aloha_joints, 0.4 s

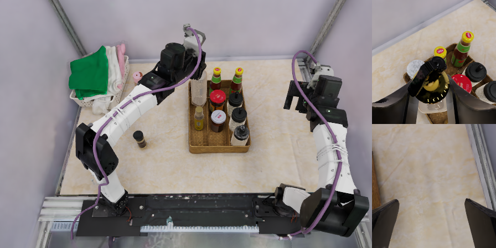R joints -13 64 61 -32 -1 -1, 328 -378 227, 79 -17 -59, -20 -98 0, 87. L joints -37 100 97 -12 -2 0, 440 -10 319, 79 -55 -28, -57 -82 0, 33. Camera -175 13 952, 50 4 -87, 1 -100 -4
[-0.646, 1.738, 1.684, -0.214, -0.033, 0.000, 0.37, -0.220, 1.112, 1.061, -0.558, -0.011, -0.012, 0.99]

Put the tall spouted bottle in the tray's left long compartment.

[-0.655, 1.724, 1.619, -0.148, -0.050, -0.002, 0.00, -0.220, 1.112, 1.061, -0.558, -0.011, -0.012, 1.00]
